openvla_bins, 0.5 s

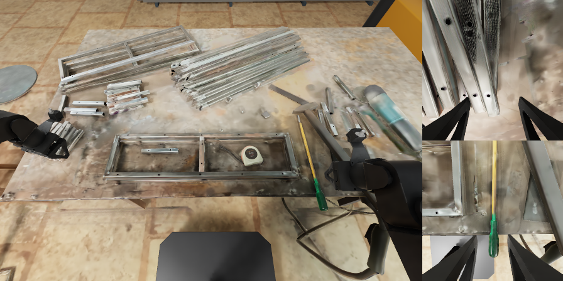R 333 93 502, -1 17 99, 100 -1 1, 37. L -507 41 620, 1 49 87, 96 22 -14, 61. Base. Camera 592, 0 -50 -87

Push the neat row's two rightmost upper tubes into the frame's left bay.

128 128 128 128 128 128 97 130 119 132 129 129 128 158 128 128 128
